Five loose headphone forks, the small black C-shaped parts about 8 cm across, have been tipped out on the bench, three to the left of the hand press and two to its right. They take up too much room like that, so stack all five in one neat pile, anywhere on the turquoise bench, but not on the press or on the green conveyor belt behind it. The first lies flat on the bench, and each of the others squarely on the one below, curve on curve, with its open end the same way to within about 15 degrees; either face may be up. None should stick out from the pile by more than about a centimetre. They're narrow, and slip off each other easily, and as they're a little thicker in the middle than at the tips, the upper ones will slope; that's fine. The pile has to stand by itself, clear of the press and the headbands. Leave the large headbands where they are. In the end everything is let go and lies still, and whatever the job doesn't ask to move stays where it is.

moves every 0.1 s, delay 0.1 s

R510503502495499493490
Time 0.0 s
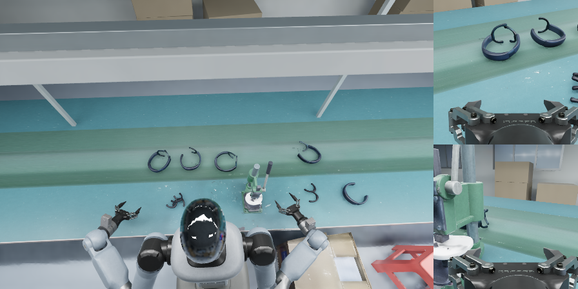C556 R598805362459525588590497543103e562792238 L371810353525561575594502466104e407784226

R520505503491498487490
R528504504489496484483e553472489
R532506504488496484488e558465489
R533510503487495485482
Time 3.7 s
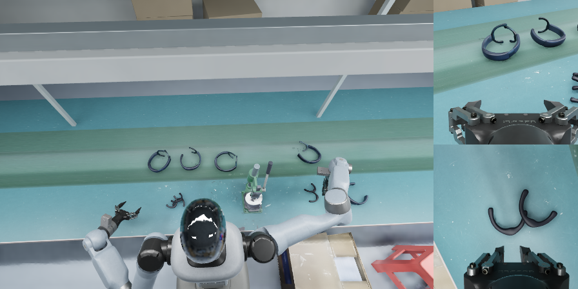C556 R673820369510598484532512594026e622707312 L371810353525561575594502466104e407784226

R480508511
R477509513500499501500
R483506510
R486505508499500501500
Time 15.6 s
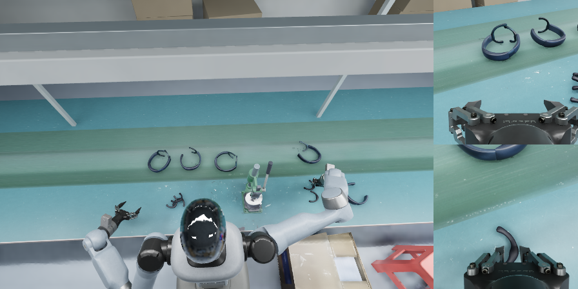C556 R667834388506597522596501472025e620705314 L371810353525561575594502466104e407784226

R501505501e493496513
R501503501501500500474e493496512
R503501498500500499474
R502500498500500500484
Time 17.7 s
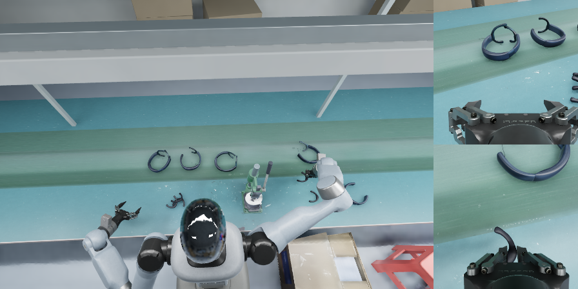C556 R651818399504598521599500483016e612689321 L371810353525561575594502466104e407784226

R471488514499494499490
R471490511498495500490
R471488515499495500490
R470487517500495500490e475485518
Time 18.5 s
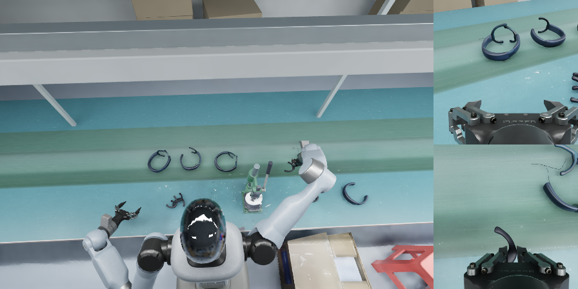C556 R628808413502598520600498499015e594677336 L371810353525561575594502466104e407784226

R467488515499495500490e470489517
R470490512499494499490
R469493508498495500490
R468492509499495500490e475492511
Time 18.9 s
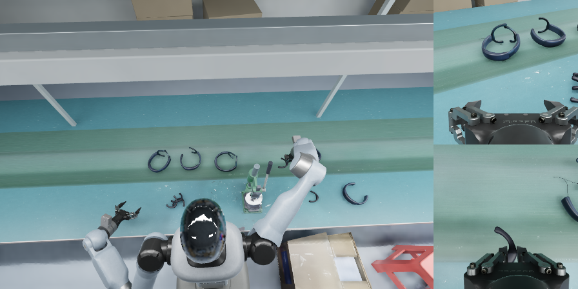C556 R617804419501598519600498505015e586673340 L371810353525561575594502466104e407784226

R465491511500495500490e470491511
R468493507499495500490
R469495505499495500490
R466494506499495500490
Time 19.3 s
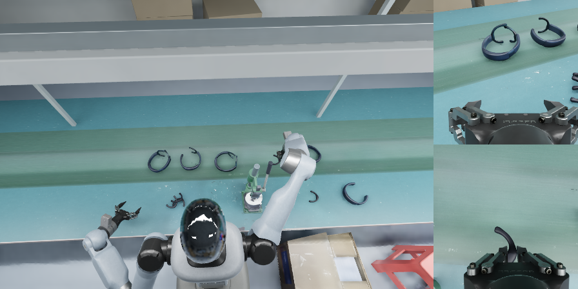C556 R603800424499598519599498513015e575670345 L371810353525561575594502466104e407784226

R463494505499495500490e470493508
R465493506499495500490e468493508
R468495503499495500490
R467498500499495500490
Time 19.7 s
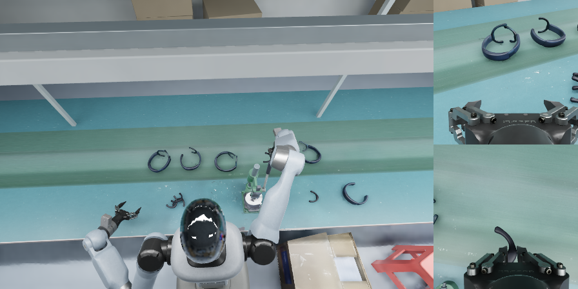C556 R589797428498598518598498520015e566667347 L371810353525561575594502466104e407784226

R465498500499495500490
R463496501500495500490
R464497500500495500490
R464497499499495501490
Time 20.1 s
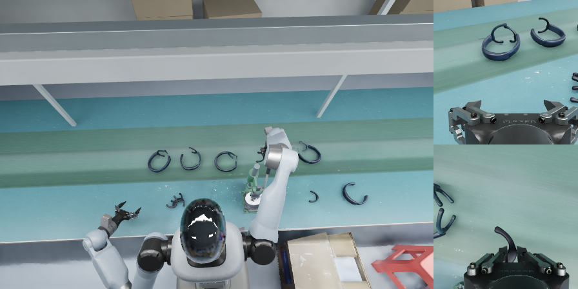C556 R575796429497598517596498527015e560665348 L371810353525561575594502466104e407784226

R464498498499495501490
R463499497499495500490
R464499497500495500490
R464499496500494500490e495496498
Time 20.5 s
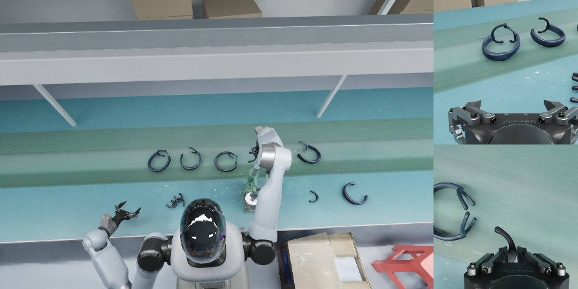C556 R561796429495599516594499534015e554664348 L371810353525561575594502466104e407784226

R464499496500494500490e498497498
R469500496499495501490
R471500495499495500490
R469501494499493500490
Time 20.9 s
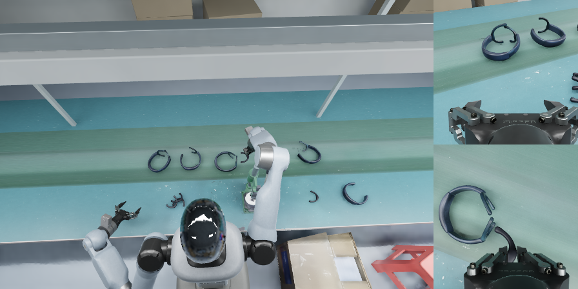C556 R550796429494599516592499540015e552663348 L371810353525561575594502466104e407784226

R464502491499492500490e498499500
R465503491500492500490e503500500
R465504489499493501490
R466505488499492501490
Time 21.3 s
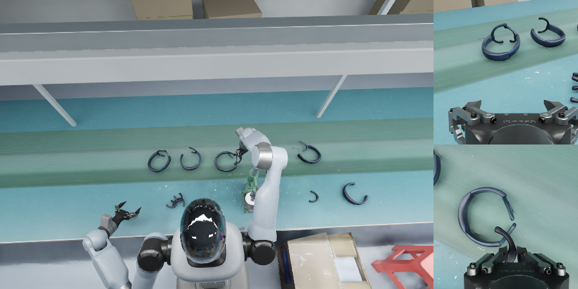C556 R537797427493599515587499549015e550663348 L371810353525561575594502466104e407784226

R467507486500492500490
R468509483500492500490e502502501
R469509481499492500490e507503502
R470510480499493501490
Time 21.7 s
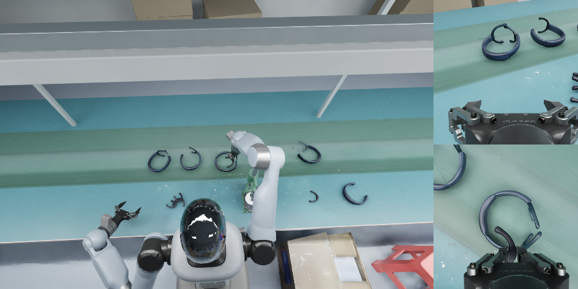C556 R524799423491599514581499558015e547663348 L371810353525561575594502466104e407784226

R471512478499492501490
R473513476499492500490
R476514475499492500490e506506504
R476514474499492500490e512508505
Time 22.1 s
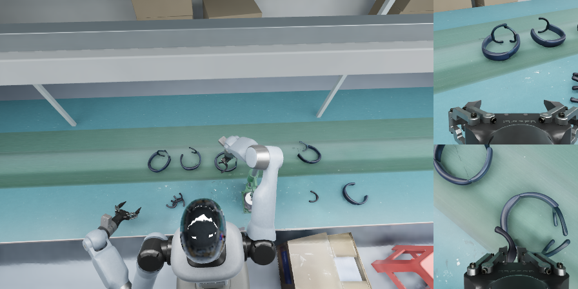C556 R511804415489599513573499568015e547664349 L371810353525561575594502466104e407784226

R479515472499493501490
R479516471500492501490
R483517470500492500490
R483518469499492500490e509511507
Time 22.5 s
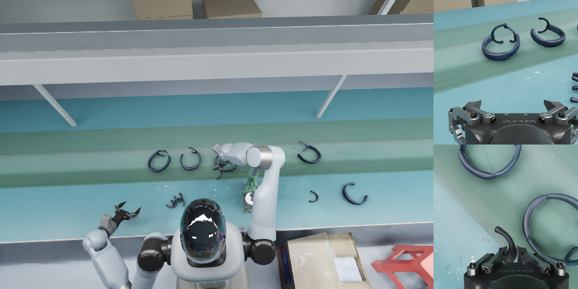C556 R503810405487598512566500575015e549667351 L371810353525561575594502466104e407784226

R485518469499492500490e514514509
R485518468499493501490
R485517468499492501490
R486517469500492500490e506514508
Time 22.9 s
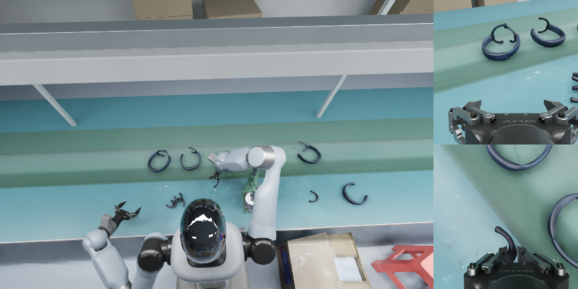C556 R496817395485598510558500581015e551671354 L371810353525561575594502466104e407784226

R486517469500492500490e510517510
R485517467499492501490
R491510480499495501490
R492509483500495500490e506512506
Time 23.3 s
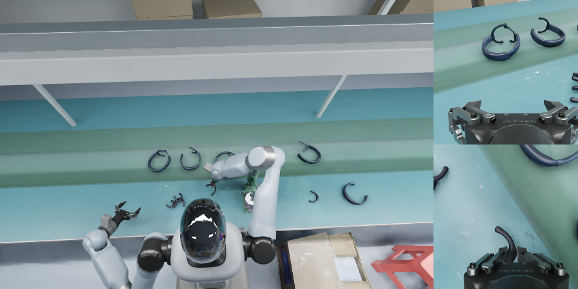C556 R491823385484598509550501587015e552676357 L371810353525561575594502466104e407784226

R491509483500495500490e508515507
R491510478499495501490
R493508485500495501490
R494506488500495500490
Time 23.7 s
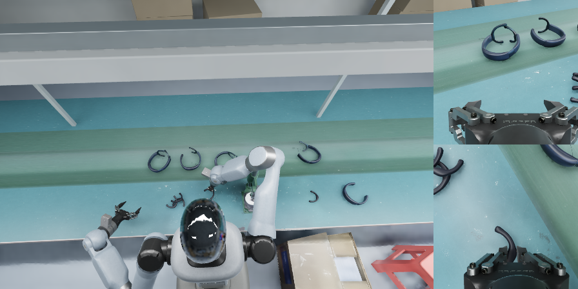C556 R488826380482598509544500590015e554680359 L371810353525561575594502466104e407784226

R495505489500496500490e506511504
R495504491500497501490e510512504
R498503493
R498502494500497500490
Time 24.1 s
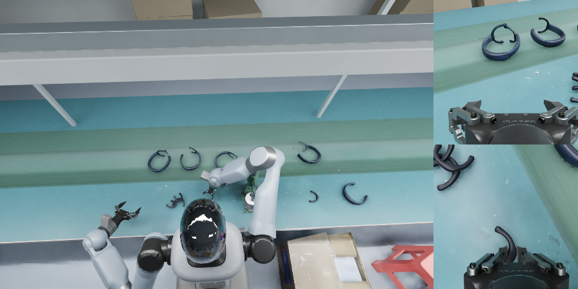C556 R487828376482598508541501591015e554683360 L371810353525561575594502466104e407784226

R497502495501496500490
R496503493500496500490
R497503492500496500490e505508503
R498502495e507507502
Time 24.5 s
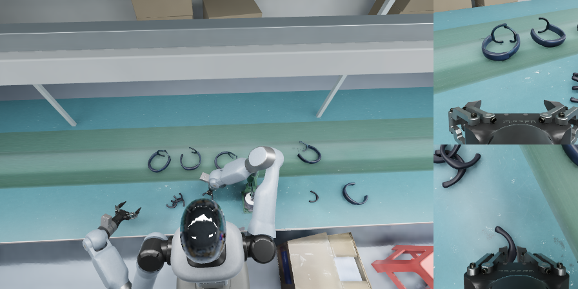C556 R486829375481598508537500593015e554684360 L371810353525561575594502466104e407784226

R499501496
hold
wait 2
R495501496500497501490
R492504494500496502490
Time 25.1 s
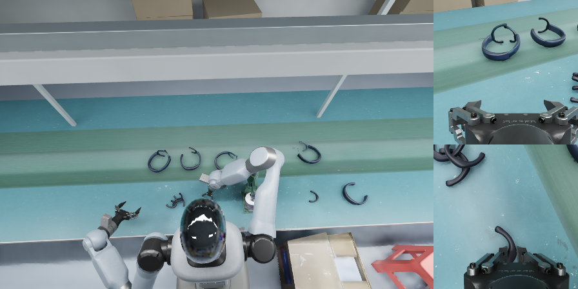C556 R485830374481598508534499594015e555686361 L371810353525561575594502466104e407784226

R491505493500496503490
R493503495500497502490
R497504497
R498506499e504510503
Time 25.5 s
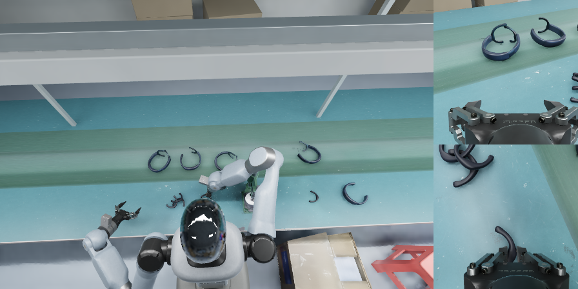C556 R482831372478597507531500595015e555688361 L371810353525561575594502466104e407784226

R499507500e505512504
R499505501
R499504501
R499504502
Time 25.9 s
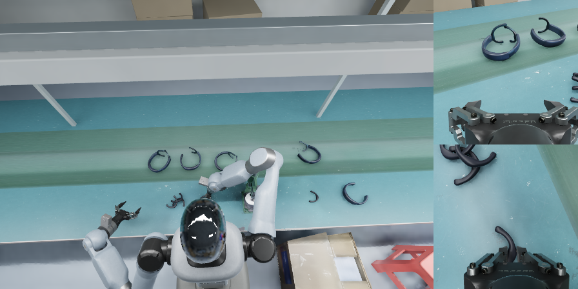C556 R482834372478597506530501595015e556691362 L371810353525561575594502466104e407784226

R499502502500500500514
R500501502500500500511
R500500502500500500509
hold
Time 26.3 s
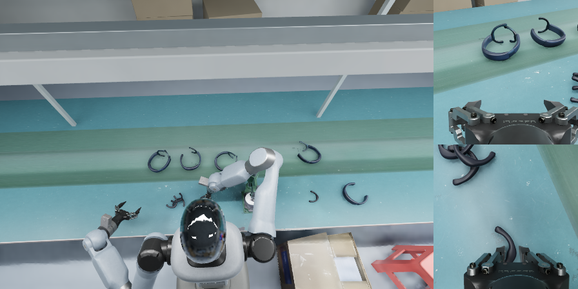C556 R482834372478597506530501595025e556691363 L371810353525561575594502466104e407784226

hold
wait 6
R500490500
R501479500
R509467512500503500500
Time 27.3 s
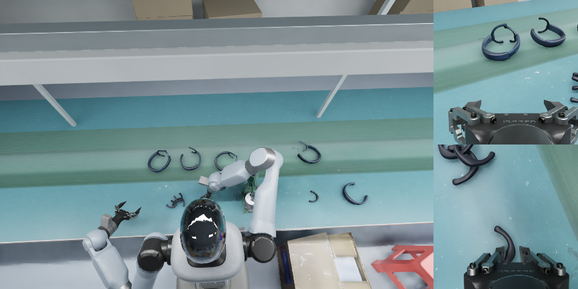C556 R482832372478597506530501595025e557690362 L371810353525561575594502466104e407784226

R518462522500506500500
R526461534500508500500
R531464536500507500500
R533465542501508499500e508466478
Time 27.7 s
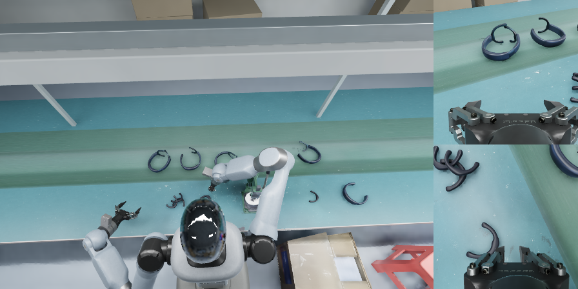C556 R490818381479598506537502593025e564679355 L371810353525561575594502466104e407784226

R532465542500508499500e499464478
R531464543501507499500
R534466543501508499500
R533469538501508500500e501479483
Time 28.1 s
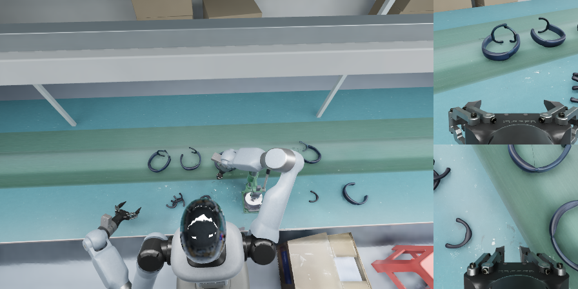C556 R504805395481598507546502589025e567668347 L371810353525561575594502466104e407784226

R533471536501508500500e494478484
R531475530501507499500
R529480526501506499500
R526484521501505500500e493488492
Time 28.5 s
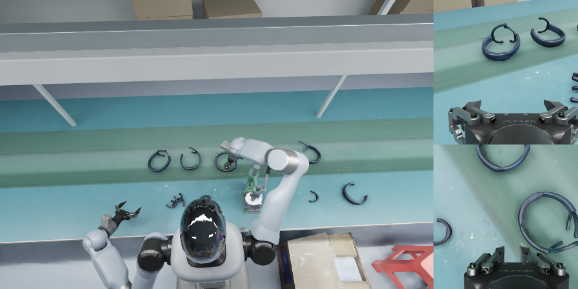C556 R518794407483598509555502583025e567661342 L371810353525561575594502466104e407784226

R528485520500505500500e489487492
R530484519500505499500
R530486519501505500500
R530488516501505500500
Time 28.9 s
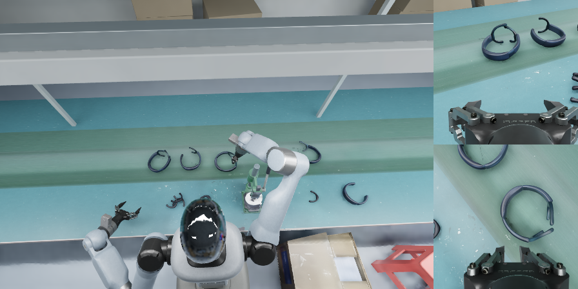C556 R528789413484598510560502580025e565659340 L371810353525561575594502466104e407784226

R533490514501506500500e495493495
R532490513500506500500e491492496
R534491512500505499500
R535493512501505500500
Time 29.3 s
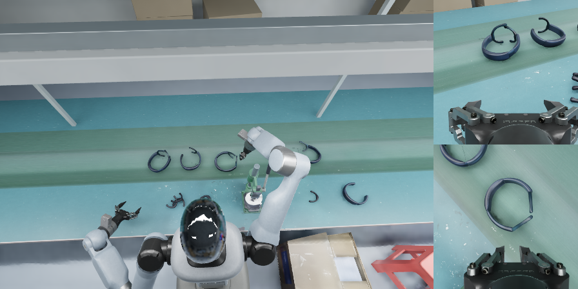C556 R541785417485598510566502576025e566657338 L371810353525561575594502466104e407784226

R534494509501505500500
R534496507501505500500e501498498
R535497506500505500500e499498499
R536499505500505499500
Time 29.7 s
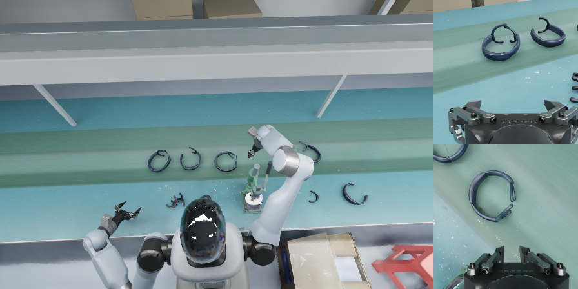C556 R555784419486598512570502571025e569657337 L371810353525561575594502466104e407784226

R535500504501505500500
R536502500500505500500
R535502500500505500500e505502500
R534503500501505500500e504502500
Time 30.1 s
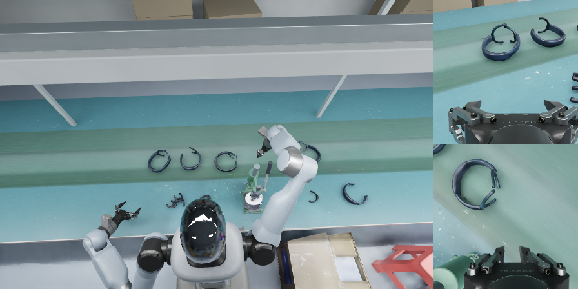C556 R569784419487598513575501566025e572658336 L371810353525561575594502466104e407784226

R535505497500505500500
R534506496500505500500
R534507495500505500500
R534509493500505500500
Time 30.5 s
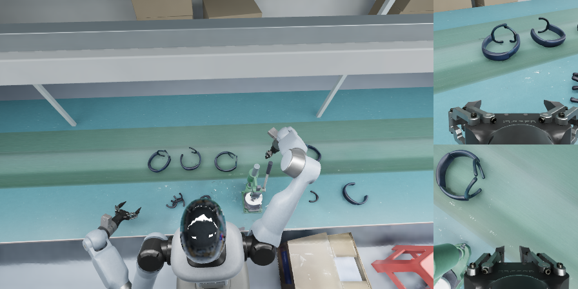C556 R583786418488598514579501561025e575659335 L371810353525561575594502466104e407784226

R530508493500505500500
R528508493500506500500
R530509492501506500500
R532511490501507500500
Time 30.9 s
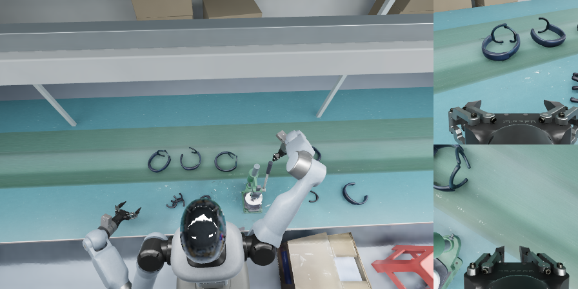C556 R595789414490598514584501555025e580661334 L371810353525561575594502466104e407784226

R531512488500508500500e511505497
R528512487500508501500e510505497
R529513486500507501500
R529515485500507500500
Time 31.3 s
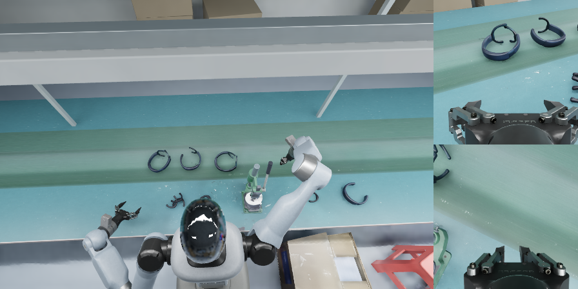C556 R607793409491598516589501546025e585663332 L371810353525561575594502466104e407784226

R528515485501507500500
R527516484501507501500
R526516482500508501500
R526515483500508500500
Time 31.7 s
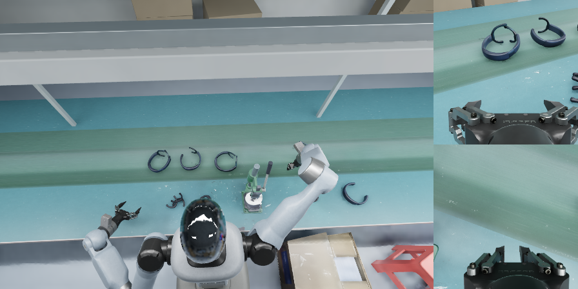C556 R619799402493598517593500537025e591666329 L371810353525561575594502466104e407784226

R525515483501507500500
R525516483501507501500
R525516482500508501500
R527515484501508500500
